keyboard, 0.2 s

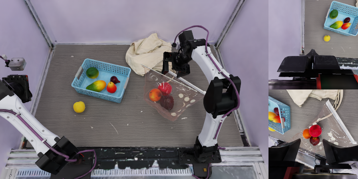R 194 785 570, -33 91 25, 94 32 10, 88. L -422 642 366, -7 73 68, 100 6 5, 0. Camera 943, 0 86 52, 100 0 0

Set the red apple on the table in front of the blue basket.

R> d2 f12 s3 k1 l1
